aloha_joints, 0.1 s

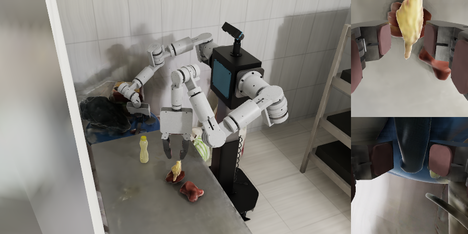R joints -14 90 -14 -31 71 103 -32, 482 -490 -131, -21 -60 -77, 90 -42 8, 29. L joints -156 -83 127 -99 -61 140 47, 498 340 160, 3 2 -100, -91 42 -1, 53. Camera 909 1477 1232, -28 -78 -56, -94 34 0
[-2.721, -1.453, 2.208, -1.733, -1.068, 2.448, 0.824, 0.52, -0.239, 1.565, -0.240, -0.548, 1.235, 1.792, -0.559, 0.28]

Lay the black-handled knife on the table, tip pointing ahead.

[-2.721, -1.453, 2.208, -1.733, -1.068, 2.448, 0.824, 0.52, -0.239, 1.565, -0.240, -0.548, 1.235, 1.792, -0.559, 0.29]
